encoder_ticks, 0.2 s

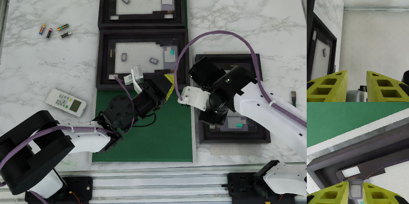R joints 38 85 60 -63 0 -32, 202 -155 84, 2 2 -100, 93 -38 1, 15. L joints -50 101 30 69 1 -89, 283 -45 155, 63 -78 -4, 3 -3 100, 19. Camera -1 -2 856, 30 2 -95, -2 -100 -3
2480,3017,2728,1331,2045,1685,15,1484,3200,2387,2833,2054,1030,19

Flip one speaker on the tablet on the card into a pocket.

2454,3045,2844,1225,2046,1880,9,1483,3255,2444,2841,2053,1030,20
